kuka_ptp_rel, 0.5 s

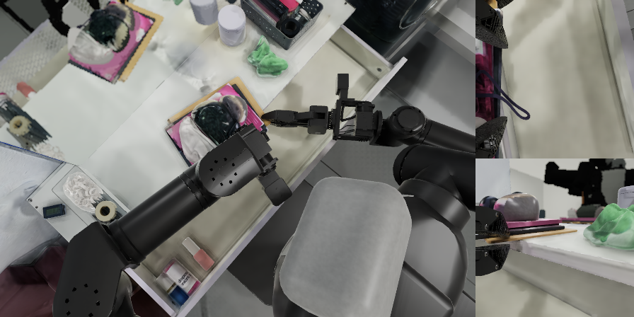R joints 53 -36 -19 -136 -122 20 1, 334 -196 3, 80 55 -21, -18 -12 -98, 9. L joints 82 163 78 -116 -13 -1 -80, 325 -71 2, 17 -4 -99, 23 97 1, 92. Camera 227 43 792, 11 -13 -99, -75 -66 0

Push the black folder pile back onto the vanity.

R: PTP_REL {A1 4.07, A2 1.63, A3 -1.63, A4 -1.49, A5 1.56, A6 0.96, A7 2.16}
R: GRIP(0.0)
L: PTP_REL {A1 0.09, A2 0.65, A3 -0.04, A4 1.62, A5 0.36, A6 2.51, A7 -0.68}
